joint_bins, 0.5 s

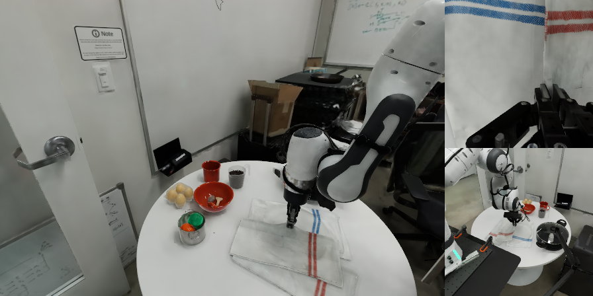R joints -12 62 6 -103 -27 163 -2, 583 -39 63, 0 -3 -100, -30 95 -3, 9. Camera 449 517 624, 53 -71 -46, -80 -60 0

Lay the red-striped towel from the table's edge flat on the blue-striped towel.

111 138 126 139 125 129 110 0
